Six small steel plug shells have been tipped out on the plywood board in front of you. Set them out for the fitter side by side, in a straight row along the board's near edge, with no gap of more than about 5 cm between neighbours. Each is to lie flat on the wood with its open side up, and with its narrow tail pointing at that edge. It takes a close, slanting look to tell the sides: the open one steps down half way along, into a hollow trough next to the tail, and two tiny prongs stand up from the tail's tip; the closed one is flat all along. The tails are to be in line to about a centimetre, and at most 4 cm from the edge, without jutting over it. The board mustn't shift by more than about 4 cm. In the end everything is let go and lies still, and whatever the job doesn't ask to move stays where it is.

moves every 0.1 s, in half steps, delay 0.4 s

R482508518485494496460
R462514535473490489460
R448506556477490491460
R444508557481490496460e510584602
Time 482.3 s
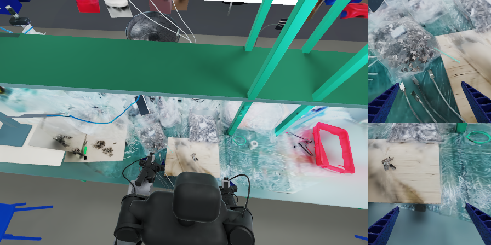C563 R564816305496560580600501505104e568751189 L457816341519559578597501476103e436772222

R444512557481490496464e523574610
R462508539487492495480
R460508539490492497494
R457518541481492494500e513540609
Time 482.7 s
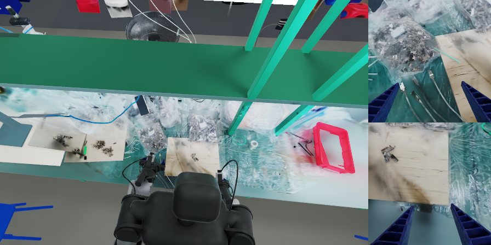C563 R557820311496573568599496510051e566764200 L457816341519559578597501476103e436772222

R446516555479490494500e516538633
R466508538489492495500
R464512536488492497500
R458520539481490496500e503506608
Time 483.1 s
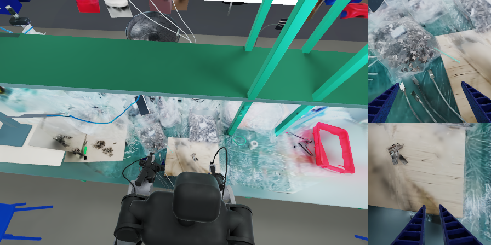C563 R549823319494581559599495516023e568774218 L457816341519559578597501476103e436772222

R448518554479488496500e503498629
R474512533487492495500
R473510529488494497500
R469516526483492496500e501484580
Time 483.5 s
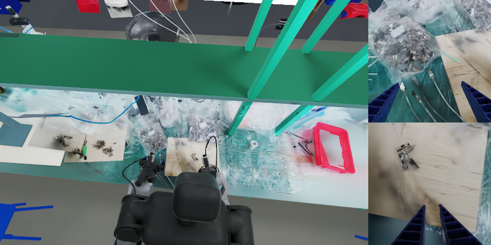C563 R540826327493587549597495522023e568779239 L457816341519559578597501476103e436772222

R468512534486492498500e508478586
R481514526489492495500
R482512520492494497500
R482510514490494499500e504478552
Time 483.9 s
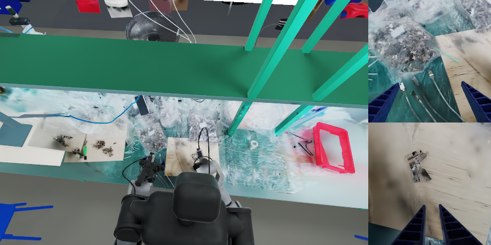C563 R533829334493592538596496529023e567778257 L457816341519559578597501476103e436772222

R487508512488494499500e514474555
R497508512491494495500
R495508509492496497500
R491506507492496499500e508478535
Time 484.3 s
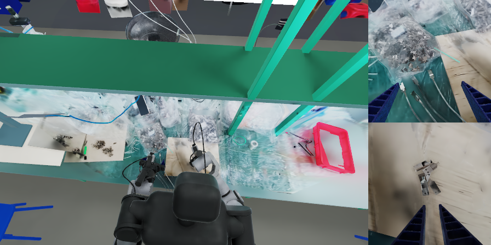C563 R528832339492595530594497534023e567775269 L457816341519559578597501476103e436772222

R493504509492496499500e515474541
R499506510494494497500
R497506506494496499500
R496504502
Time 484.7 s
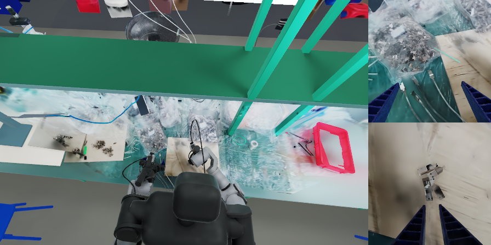C563 R526833341492597523593499537023e568771277 L457816341519559578597501476103e436772222

Re509492509
Re511492507
hold
hold
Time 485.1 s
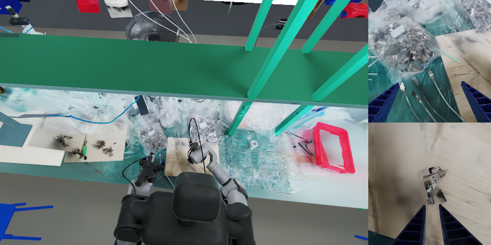C563 R526834342493598518592500540023e569767283 L457816341519559578597501476103e436772222

hold
R500504498504502498500
R500506496508502497500
R497508492506500497500
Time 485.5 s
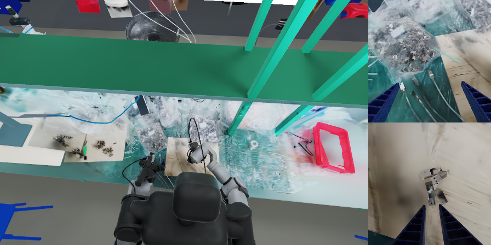C563 R525834342492598518592500540023e570766284 L457816341519559578597501476103e436772222

R500510496e517492506
R500510498e520486512
R504510502
R500512500
R500512500
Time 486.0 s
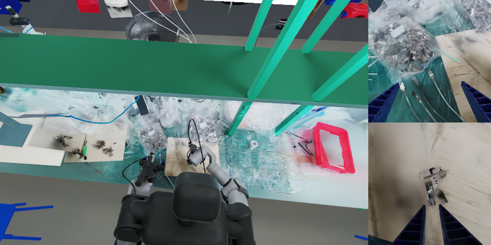C563 R525835341494598521592497539023e570767283 L457816341519559578597501476103e436772222

R500512500
R498506498e509494505
R500504498e509494505
hold
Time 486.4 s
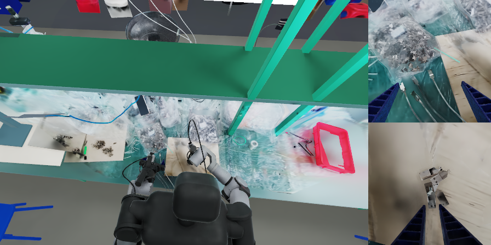C563 R525837342495597522592497539023e572766284 L457816341519559578597501476103e436772222

hold
hold
R500500500500500500478
R500500500500500500478
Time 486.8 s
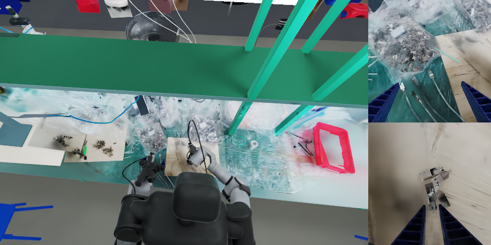C563 R525839342494598521592497539023e572765285 L457816341519559578597501476103e436772222

R500500500500500500491
R500500500500500500491
R500500500500500500491
hold
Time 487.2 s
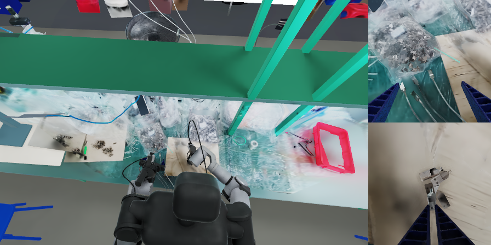C563 R525839342494597522592497539011e572765285 L457816341519559578597501476103e436772222

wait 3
R500490500 L500500500500500500460
R500482498 L500500500500500500460
R498474500502502518491 L506492499495504491460e450494516
R496472500502506534491 L512484499488506483460e423490531
R502466500500508538491 L524480499488510483472
R496458498498508538491 L534478498488510481488
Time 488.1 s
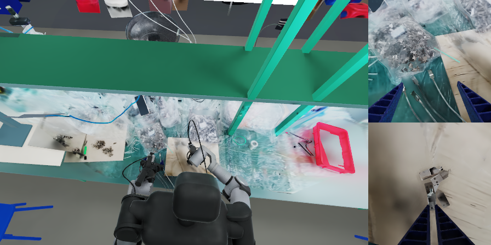C563 R525838341495598521592496539011e574765284 L457816341519559578597501476080e434772223

R496456498498508538491 L536482496488508481500
R496458496498506538491 L536484498488508481500
R496462496498506538491 L538490498486508482500
R496462498498508538491 L534492498488508481500
